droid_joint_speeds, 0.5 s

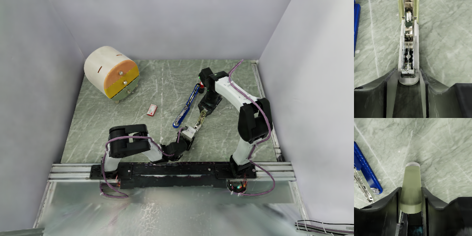R joints 22 102 81 -66 3 59, 284 -163 96, 6 -3 -100, -61 -79 -1, 28. L joints -79 115 37 57 -40 -13, 187 -90 20, 78 -57 -28, -59 -81 -1, 29. Camera -185 -7 936, 46 -1 -89, -1 -100 1

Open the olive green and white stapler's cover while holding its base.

[0.00, 0.01, 0.01, -0.01, 0.01, 0.01, 0.74, 0.00, 0.00, -0.01, 0.00, 0.00, -0.01, 0.73]
